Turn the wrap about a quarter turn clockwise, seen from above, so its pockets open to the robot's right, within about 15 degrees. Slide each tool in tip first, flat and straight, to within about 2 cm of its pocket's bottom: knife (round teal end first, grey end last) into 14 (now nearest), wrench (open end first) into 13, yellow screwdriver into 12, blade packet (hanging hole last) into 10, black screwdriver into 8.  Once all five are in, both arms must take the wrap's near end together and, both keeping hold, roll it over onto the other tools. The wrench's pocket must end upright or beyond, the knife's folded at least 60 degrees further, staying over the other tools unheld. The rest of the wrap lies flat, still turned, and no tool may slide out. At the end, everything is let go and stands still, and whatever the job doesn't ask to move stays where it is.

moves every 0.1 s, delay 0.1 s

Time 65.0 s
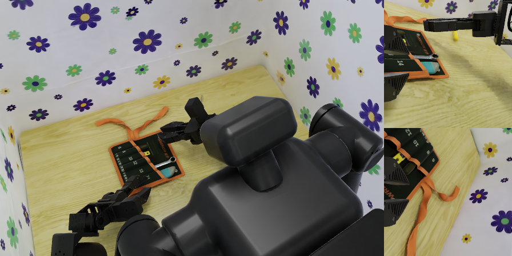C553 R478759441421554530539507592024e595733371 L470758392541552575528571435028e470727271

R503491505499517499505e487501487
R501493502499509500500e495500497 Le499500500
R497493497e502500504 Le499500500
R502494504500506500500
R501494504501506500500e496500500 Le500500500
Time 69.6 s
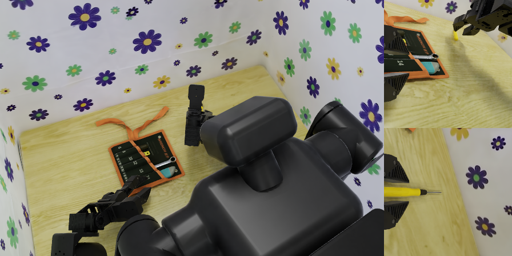C553 R512762465505567574600501492029e580732378 L470758392541552575528571435028e470727271

R501515502e508499511
R500506500500500500495e507499511
R500501501500500500495
hold
hold
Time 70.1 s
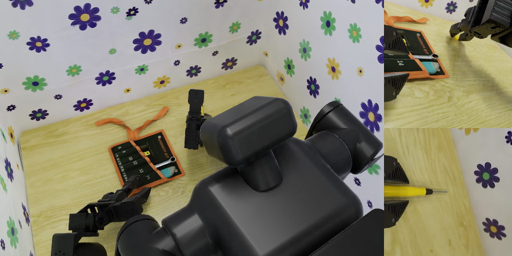C553 R512768466506567574600500492025e582732380 L470758392541552575528571435028e470727271

hold
hold
hold
R500500500500500500476
R500500500500500500476
R500500500500500500483
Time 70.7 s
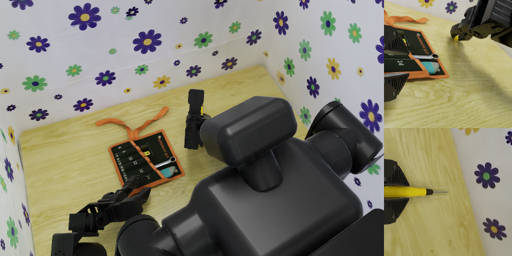C553 R512768466506567574600500492017e582732380 L470758392541552575528571435028e470727271

R500500500500500500484
R500500500500500500484
R500500500500500500484
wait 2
R500492500
R500484500e503498512
R497477499501497500490e507497514
R496474497502494500490
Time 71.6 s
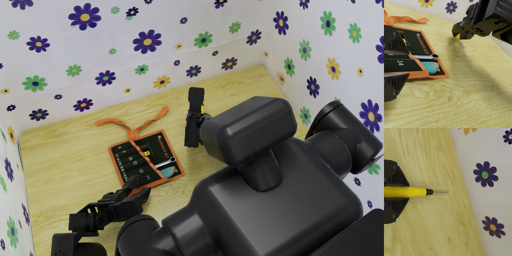C553 R512764466506567574600499493017e584731382 L470758392541552575528571435028e470727271

R493483488501489501490
R492491482500484501490
R493497477500482499490
R493496478501482500490
R492496477500482500490
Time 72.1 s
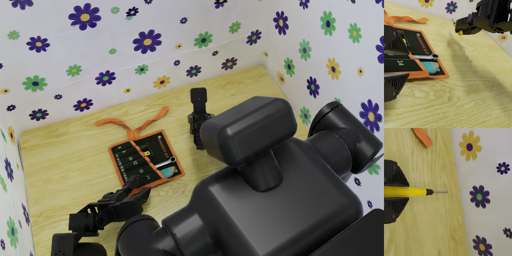C553 R508759458486567573598500518017e594730385 L470758392541552575528571435028e470727271

R494496477500482499490
R493496478501482500490
R493497478501482500490
R494497480500485500490e517496500
R495497483500488500490e512497499
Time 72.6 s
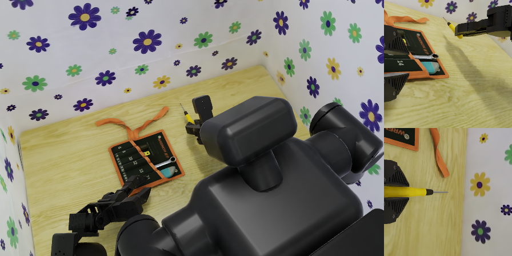C553 R504758448465567566588500547017e605728388 L470758392541552575528571435028e470727271

R498498491500494500490
R501499497
R500499498
R500498498
R500499498
R500499498
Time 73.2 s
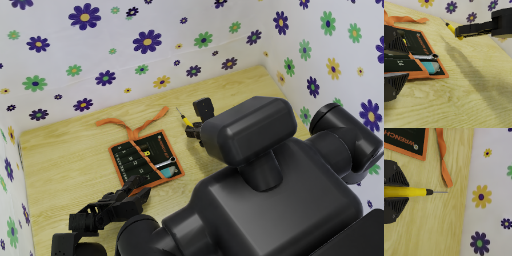C553 R504757446462567564586500551017e607727388 L470758392541552575528571435028e470727271

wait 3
R499500500e500500500
R497499502501499501490e500500501
R494498504501498502490e500500501
R492498506501498503490e500500501
R490497509502497504490e499500501
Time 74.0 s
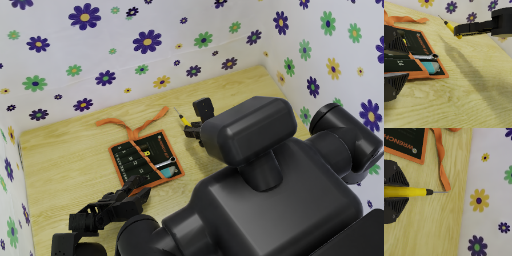C553 R501756446458565563584502554017e607727388 L470758392541552575528571435028e470727271

R488497511502497505490e499500501
R487497512502496505490e499500501
R486496513503495505490e499500501
R485494514503494506490e499500501
R483493514503493506490e498500501
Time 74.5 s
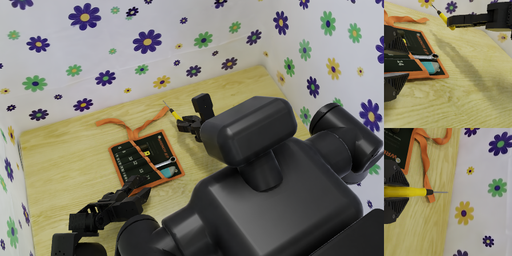C553 R494753450446558561578507562017e608727388 L470758392541552575528571435028e470727271

R483492514504493506490e498500502
R483491514505492506490e498500502
R483491512505490505490e499500502
R484491511505490505490e499500502
R485490510506489505490e499500502
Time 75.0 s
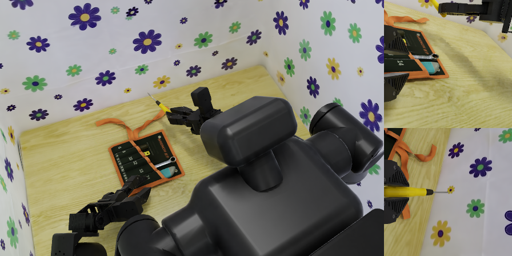C553 R484747454430546555565510575017e607727389 L470758392541552575528571435028e470727271

R486492507506488504490e499500501
R488494505506487502490e499500501
R490496502506486501490e499500502
R492496501506486501490e499500502
R495499499505486500490e499500502
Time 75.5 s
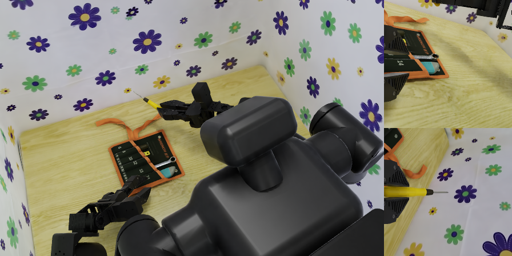C553 R476742454414536537541503591017e607727389 L470758392541552575528571435028e470727271

R497503496505485498490e499500502
R500505495505485497490e499500502
R503508493504485496490e499500501
R506511492504485495490e499500501
R509513491503486494490e499500501
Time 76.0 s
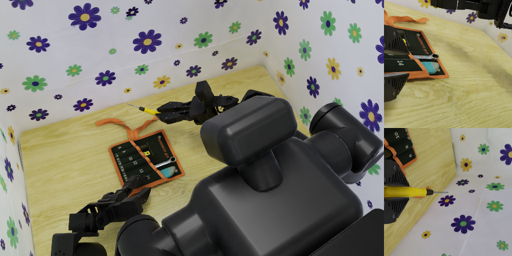C553 R476745448409539513512494599017e607727390 L470758392541552575528571435028e470727271

R512515491502486494490e499500501
R514516490502486493490e499500502
R517518491501487492490e499500502
R518518490501488492490e499500502
R519518492500489491490e499500501
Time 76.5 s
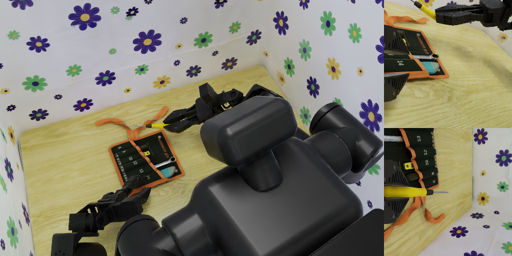C553 R484752441414550491485491598017e607727390 L470758392541552575528571435028e470727271

R521519491499489491490e499500501
R521517493499491492490e499500501
R521516494499492492490e500500501
R520514493499493493490e500500501
R518513495499494493490e500500501
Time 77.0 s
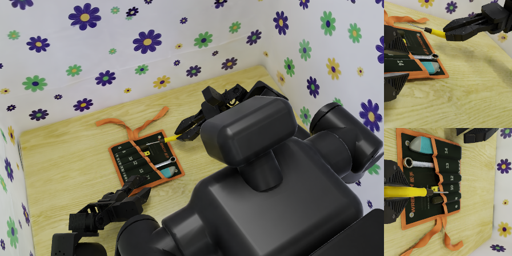C553 R493759436424561477468495594017e607726391 L470758392541552575528571435028e470727271

R516512496499495494490e499500501
R513509497499496495490e499500501
R509506499499497497490e499500501
R505505500e499500501
R502503502e499500500
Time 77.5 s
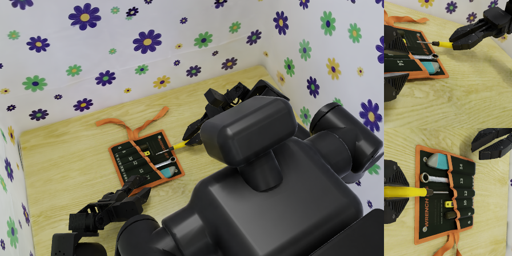C553 R500763434432567470460499591017e607726391 L470758392541552575528571435028e470727271

R502503501
R501503501
R501503501
R501502501
R501502501
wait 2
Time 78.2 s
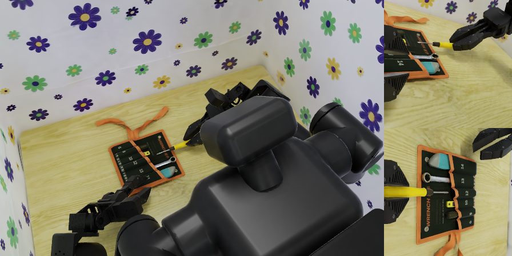C553 R500763434432567470460499592017e607726391 L470758392541552575528571435028e470727271

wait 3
R498505500
R495509499
R491511497
R488509495
R486505493
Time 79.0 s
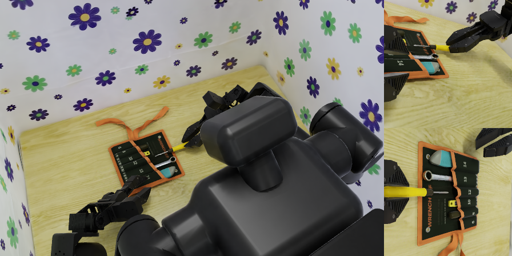C553 R498767434432567471460500592017e605727390 L470758392541552575528571435028e470727271

R484502492
R481500491
R479500491
R475499489
R473500488
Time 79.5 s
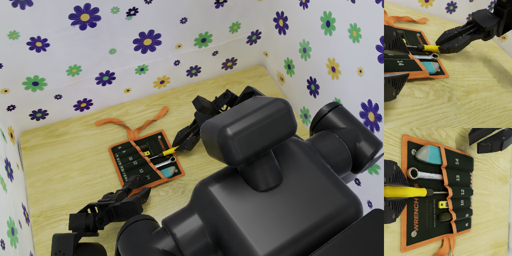C553 R490768430432567471460499592017e600728390 L470758392541552575528571435028e470727271

R471499487
R472500487e485499508
R473499487e487498510
R476500488
R481500491
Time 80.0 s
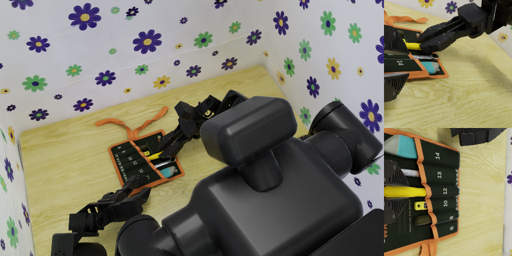C553 R476768424432567471460499592017e592728392 L470758392541552575528571435028e470727271

R486500493
R494500497e498497507
R498500498e501497507
hold
hold
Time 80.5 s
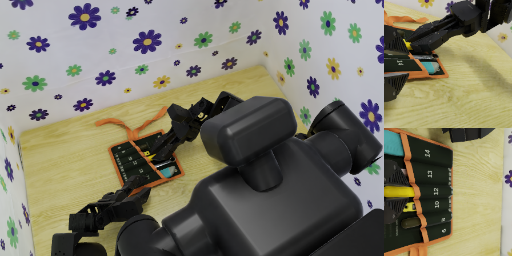C553 R472768422432567470460500592017e590728394 L470758392541552575528571435028e470727271

hold
R499499499500499499514 L499500500
R499499499500499499508
R500499500500500500508 L498501500
L497502500
R501497501e506496508 L497502500500500500506
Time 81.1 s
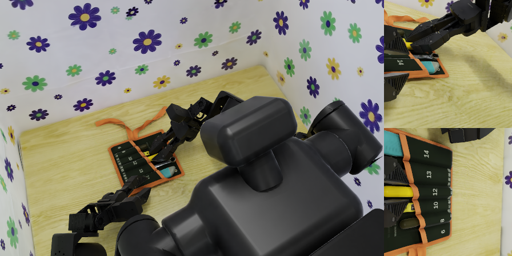C553 R472768422432567470460500591025e590728395 L469759392542552575528570435028e470727271

R502493501e506495510 L497501500500500500506
R503486499502500500505 L497501501500500500508
R502480495503500500505 L496501501500500500505
R502480484506500498515 L497501500501500500506
R501482477509500497513 L497502500
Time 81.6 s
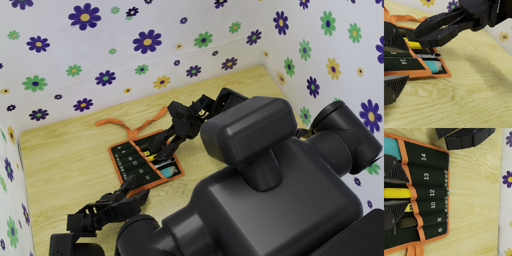C553 R473762421433569473461498592030e592727396 L468759392542552575528570435036e469727271

R499487467512499497518 L497502500500500500505
R499493465513500497512 L497502500
R499498464513500497510 L497501500500500500505
R499501467512500496506e496500501 L497502500
R499502474509499497500e494499504 L497501501500500500505
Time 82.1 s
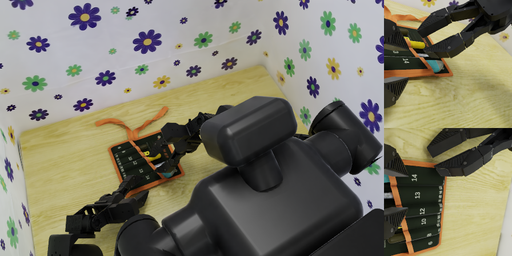C553 R474760407438578492463479590051e592728394 L467761392542552575529571435042e468727272

R498500482507499498500 L497501501
R499500492504500499500 L498501500
R498498495
R498497500
R498497500
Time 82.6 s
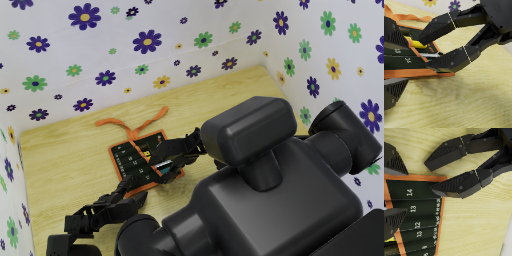C553 R474760402439580496461475589052e591727395 L466761392542552575529570435045e468727272

R499497500
hold
hold
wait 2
R501510500 L499501500
R503521500500499500500 L499502500
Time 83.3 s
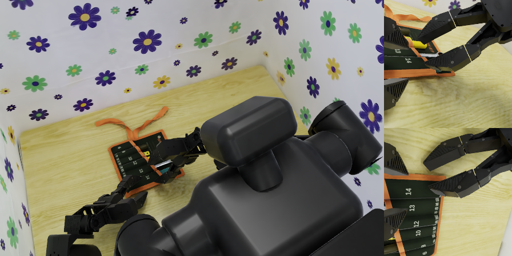C553 R473759402438578497462473588052e591728394 L466761392542552575529571435045e468727272

R505524500 L500502500
R505519501 L500502500
R502511501 L500503500
R502509501 L500503500500499500500
R502506501500500499479 L501503500
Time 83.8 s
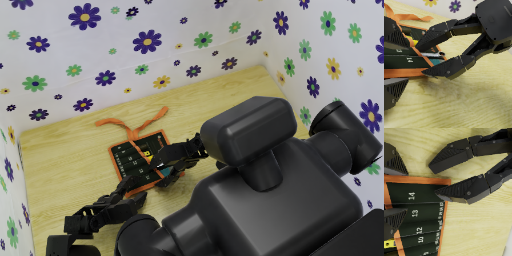C553 R474765402438579496461474588052e594728392 L466762392542552575529571435045e467727272

R502505501500500499479 L501503499
R501505501500500499483 L501503500
R501505501500500499492 L501504500
R501503501493500497492 L501504500
R501502501487501494492 L501503500
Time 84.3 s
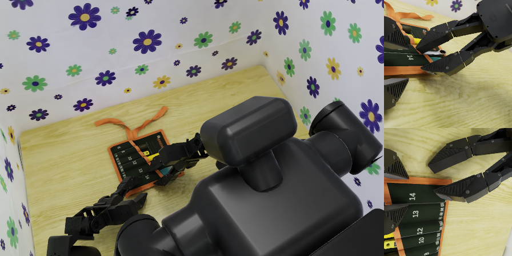C553 R474766402439579495460475588040e593728393 L466763392541552575529571435045e468727272

R501500503482501491490 L501503500
R501500503480500490493 L501503500500499500500
R500500504480500491494 L501503500
R500500505481501491495 L501502500
R500501503489501494495 L498502505
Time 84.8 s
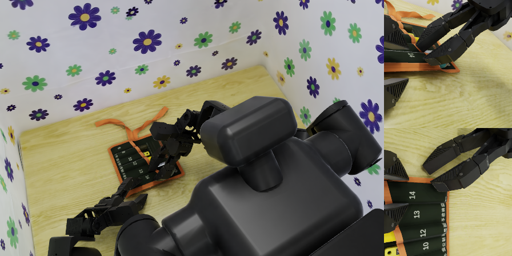C553 R474764403451581467459512590037e583725400 L466764392541552575529571436045e468727272

R501503502497501497505 L495502511
R501503501 L495502511500500500493
R501503501 L496503508500500500493
R502504500 L498503504500500500482
R502504499 L498501502500499500485
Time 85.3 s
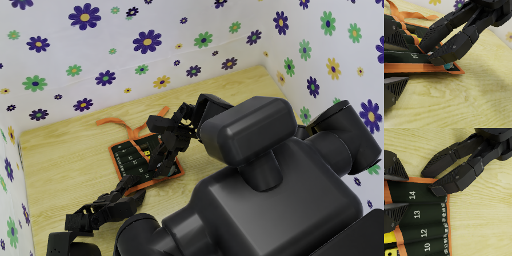C553 R473764404452581466460514590037e580724402 L464766395541552575529570435040e467728275

R502503498e503498504 L499500501500499500487
R502503497e503498505 L499499502501500500493
R502503497 L500498502501500500494
R502503497 L499498502501499500494
R502503496 L499498502500499500495
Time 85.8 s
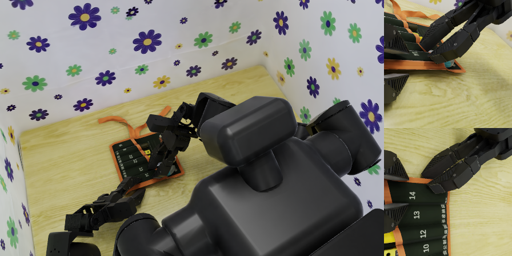C553 R473764404452581466460515591037e580723403 L464766395541552575529570435031e466728275

R502503496 L500498502500499500505
R502503496 L500498502
R502503496 L500498501
R502503496 L500498501
R502503496 L500498501
R502502496499500499520 L500499501
